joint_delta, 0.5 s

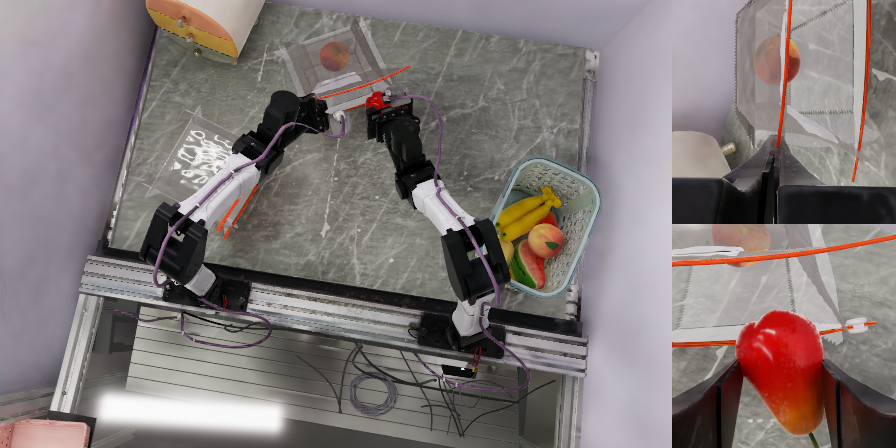R joints 31 111 66 27 5 1, 480 -32 128, 86 42 -30, 44 -90 1, 55. L joints -23 94 65 1 6 56, 457 122 181, 77 -44 -46, -62 -35 -70, 2. Camera -52 -11 1371, 19 3 -98, 17 -99 0

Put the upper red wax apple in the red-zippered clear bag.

R495628628512495498493 L500500501499507500498
